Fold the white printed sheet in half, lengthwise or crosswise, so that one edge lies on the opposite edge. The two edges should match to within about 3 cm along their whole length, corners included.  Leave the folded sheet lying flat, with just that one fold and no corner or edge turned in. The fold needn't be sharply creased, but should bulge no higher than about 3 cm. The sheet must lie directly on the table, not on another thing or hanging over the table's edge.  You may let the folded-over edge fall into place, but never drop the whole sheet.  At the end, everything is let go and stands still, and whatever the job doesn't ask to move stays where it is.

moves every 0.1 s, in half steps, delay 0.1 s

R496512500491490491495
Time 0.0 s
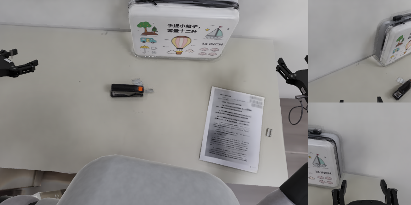C573 R603643324490527596599499510071e573669204 L411643325541558570587498450071e397646210

R492524499480480482495
R494534499476476479492
R494538499476476479494
R492542499476478479492
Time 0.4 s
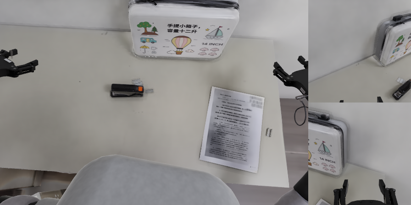C573 R601647324482538591597492522064e583666203 L411643325541558570587498450071e397646210

R490542499475478477495
R488546499476476479492
R490548499476476479494
R490552499476476479492e575440508
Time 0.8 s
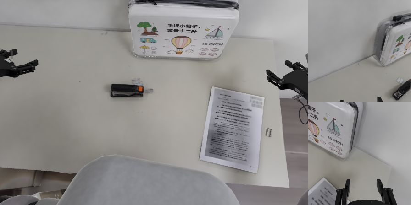C573 R597658323474558577589482543054e599657204 L411643325541558570587498450071e397646210

R488552499475476477495e576434512
R492556499475476475492
R488554499476476479494
R488552501476476479492
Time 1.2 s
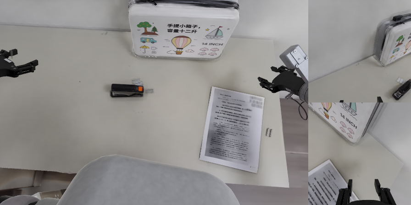C573 R594669323473575561577479561045e612646207 L411643325541558570587498450071e397646210

R488550501478476478495e545438545
R488548501478476478495e540440550
R496548500475476477500
R492544503478476478500
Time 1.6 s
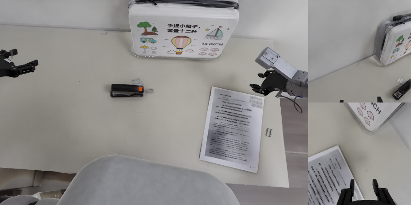C573 R591681322475588541561481577037e619636216 L411643325541558570587498450071e397646210

R489540507480478478500
R485540506478476480500e499470568
R485532506480478482500e499466564
R499516506489486487500
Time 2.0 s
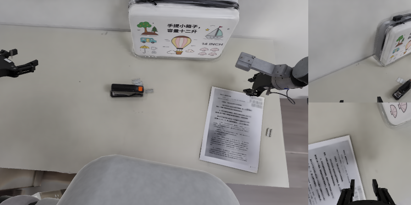C573 R588690321482595524547486587037e619632227 L411643325541558570587498450071e397646210

R495512507489488489500
R496518502487488487500
R490516505489486489500e497468543
R496510504491490491500
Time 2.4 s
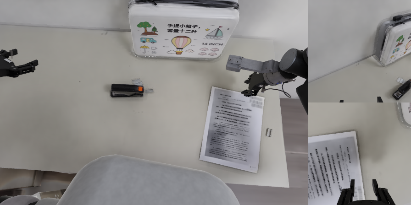C573 R587695321490599512535492593037e617628237 L411643325541558570587498450071e397646210

R503506506491490491500
R496508504491490491500
R498508504491490489500
R496508502489488491500
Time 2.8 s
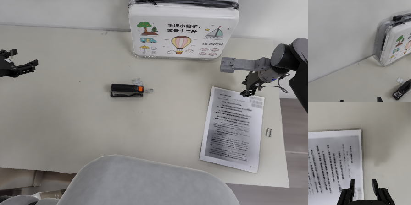C573 R587697321496600504528497596037e617623243 L411643325541558570587498450071e397646210

R500504504493492493500
R503498506
Re501486508
Re501486506
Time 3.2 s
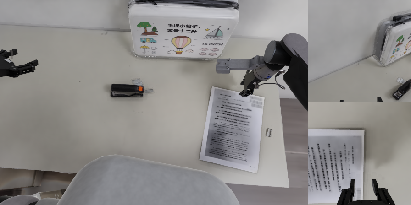C573 R586698321500600500524500597037e615620247 L411643325541558570587498450071e397646210

R506496503
hold
hold
hold
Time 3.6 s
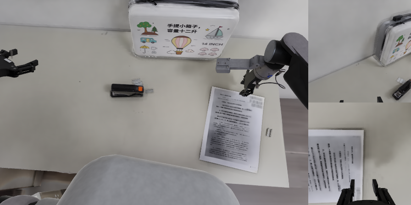C573 R586698322500600500524500597037e615618248 L411643325541558570587498450071e397646210

hold
hold
hold
hold
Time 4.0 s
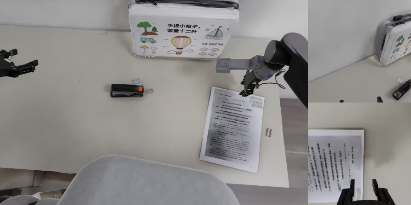C573 R587698321500600500524500597037e615618248 L411643325541558570587498450071e397646210

R498522498
R493544495
R491552489
R491544491e493498511
R496528496e497488512
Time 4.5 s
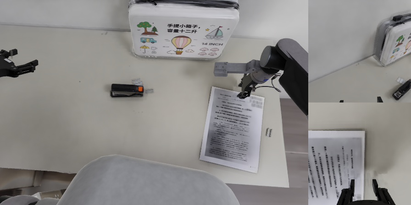C573 R586705321500600501524499597037e615620248 L411643325541558570587498450071e397646210

R502512502
R498506502500500500485
R494506501498500500485
R496506498498500500478e499486508
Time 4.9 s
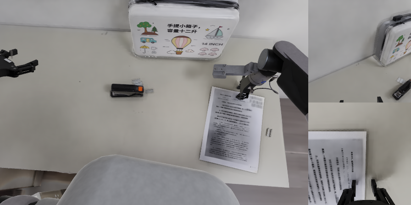C573 R586708321500600500525500597027e614619249 L411643325541558570587498450071e397646210

R496508496500498500485e501482508
R502502502502498498482
R498500500500498500490
R496498500500500500491
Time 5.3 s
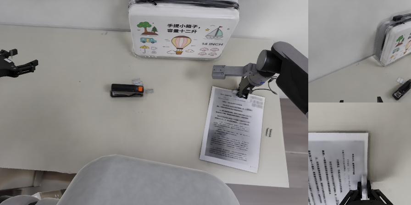C573 R586709321500600500524500597009e614617250 L411643325541558570587498450071e397646210

R498500500500500500491
R496500500500498502491
R494488499
R496476498
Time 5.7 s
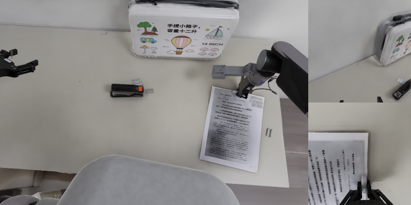C573 R586709321500600500524500597009e615616250 L411643325541558570587498450071e397646210

R495454494
R493440491
R496458496e510468497
R498482502e502480504
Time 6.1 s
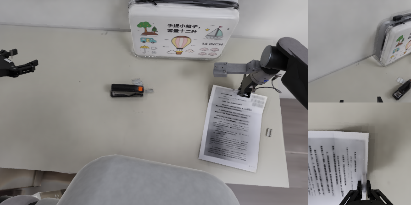C573 R585701319499600500524500597009e616613249 L411643325541558570587498450071e397646210

R504496502
hold
hold
hold
R494466481
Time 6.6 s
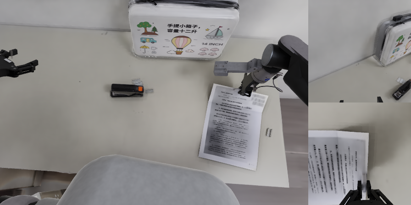C573 R585700319500600500524500597009e617610248 L411643325541558570587498450071e397646210

R490430461
R486416445
R483418433500500500492
R482440429498500500492e524454459
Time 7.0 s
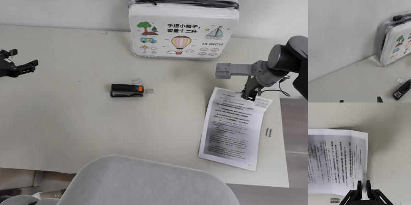C573 R582687310500600499524501597009e621606243 L411643325541558570587498450071e397646210

R483458435496500500492e518458464
R489466437
R483476435496500500492
R482486429494500503492
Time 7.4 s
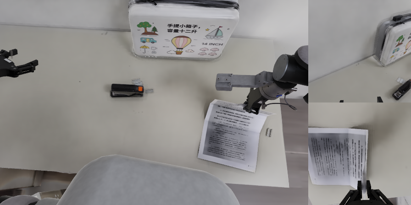C573 R579679296499600496525504597009e625599235 L411643325541558570587498450071e397646210

R482490428494498503492
R482500428494500503492e510482463
R482508429e508482467
R487510431496500500492
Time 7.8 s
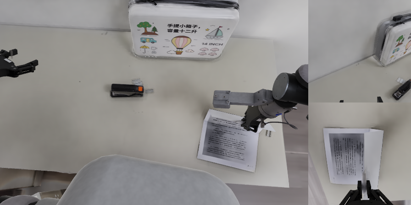C573 R575678282498600492524508597009e628598228 L411643325541558570587498450071e397646210

R485518431494498501492
R483530433494500501492
R483536431494500501492
R485544435492500503492
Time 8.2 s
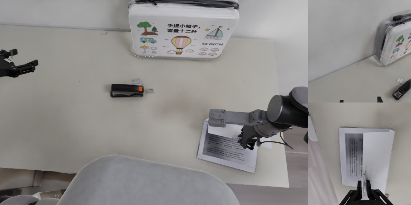C573 R572682269498599490524510596009e629598222 L411643325541558570587498450071e397646210

R485552439492500503492
R486554441492500501492
R489552451492500501492
R492548463
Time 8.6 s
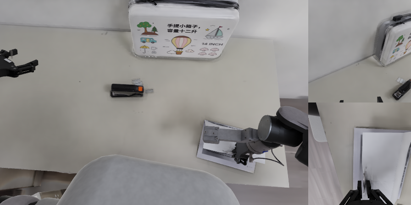C573 R569692259497599487524514596009e629601219 L411643325541558570587498450071e397646210

R493542473
R494534479
R496530484
R499526488
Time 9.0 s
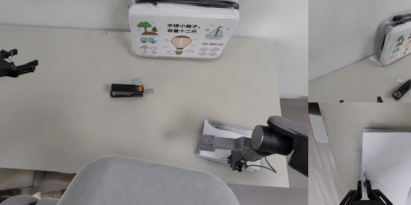C573 R568699254496599485524515596009e629603219 L411643325541558570587498450071e397646210

R499520490
R499516492
R497516494
R497516494
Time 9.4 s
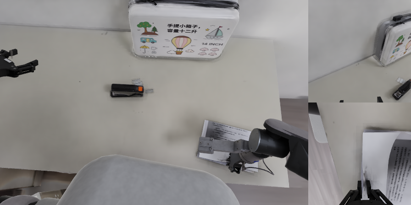C573 R568703253496599485524515596009e629604220 L411643325541558570587498450071e397646210

R499516494
R500514496
R500508496e499494508
R500504496e499492508
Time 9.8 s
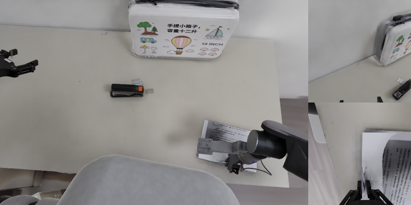C573 R568705252496599485524516596009e629604221 L411643325541558570587498450071e397646210

hold
hold
hold
hold
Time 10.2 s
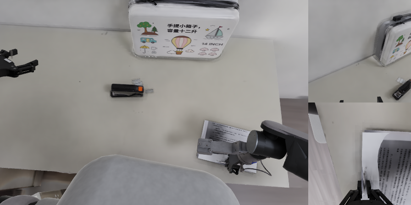C573 R568706252496599485524516596009e629604222 L411643325541558570587498450071e397646210

hold
R500500500500500500516
R500500500500500500516
R500500502500500500513
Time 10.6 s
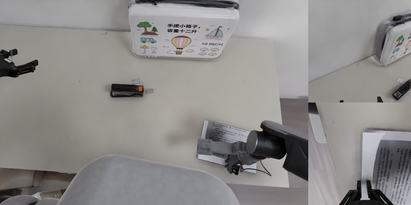C573 R568706252496599484524516596016e629604222 L411643325541558570587498450071e397646210

hold
hold
hold
hold
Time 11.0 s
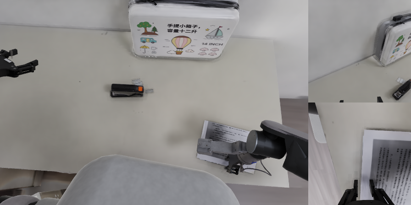C573 R568706252496599484524516596023e629604222 L411643325541558570587498450071e397646210

R500482504500500500512
R501464508500500500512
R517436524502500500508
R530418537
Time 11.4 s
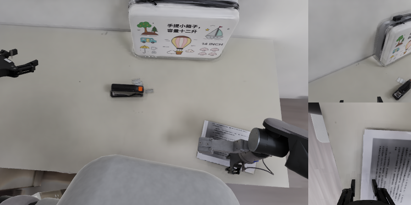C573 R569701253496598483524517596034e629602220 L411643325541558570587498450071e397646210

R544414556
R551416565
R553430565
R549442559
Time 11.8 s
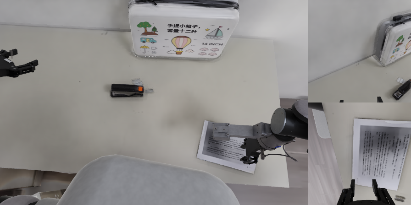C573 R577685262496598483523517596035e630598215 L411643325541558570587498450071e397646210

R528468533
R510488515
hold
hold
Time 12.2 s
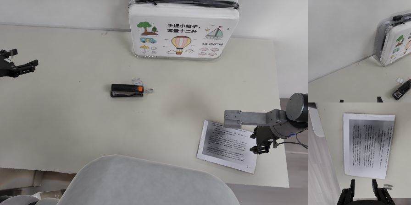C573 R581679267496599485524516596035e630596215 L411643325541558570587498450071e397646210

hold
hold
hold
hold
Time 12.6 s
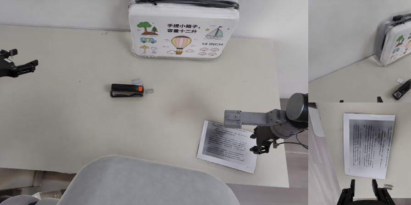C573 R581679267496599485524516596035e630596215 L411643325541558570587498450071e397646210

hold
hold
hold
hold
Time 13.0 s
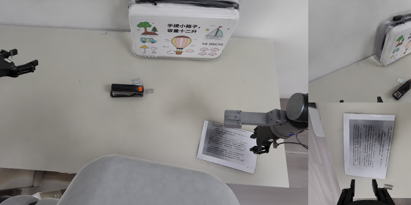C573 R581679267496599485524516596035e630596215 L411643325541558570587498450071e397646210

hold
hold
hold
hold
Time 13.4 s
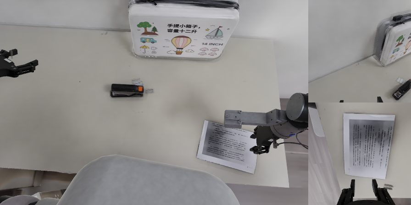C573 R581679267496599485524516596035e630596215 L411643325541558570587498450071e397646210

done
